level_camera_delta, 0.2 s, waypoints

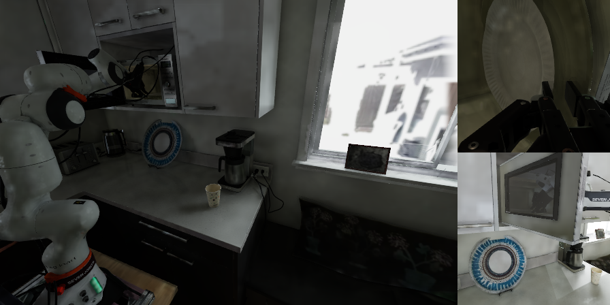R -531 51 1179, 23 56 80, -14 83 -54, 22. Camera 644, -1 36 93, 100 2 0

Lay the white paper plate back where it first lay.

R501505506502501501500
